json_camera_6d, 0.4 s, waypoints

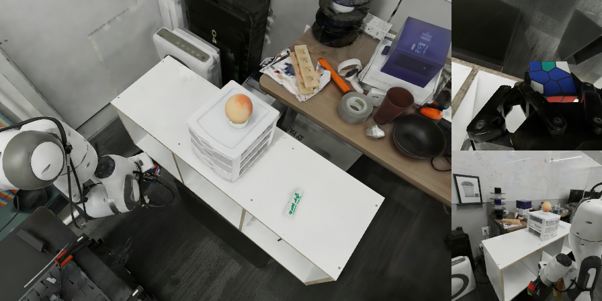R -312 104 1172, 12 17 98, -96 -24 15, 58. Camera 1142, 0 -45 -89
{"arm": {"position": [-0.312, 0.104, 1.172], "rotation": [-0.260, 0.957, -0.131, -0.959, -0.239, 0.154], "gripper": 0.058}}

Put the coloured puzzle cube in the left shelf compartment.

{"arm": {"position": [-0.284, 0.032, 1.224], "rotation": [-0.266, 0.961, 0.076, -0.952, -0.275, 0.136], "gripper": 0.019}}
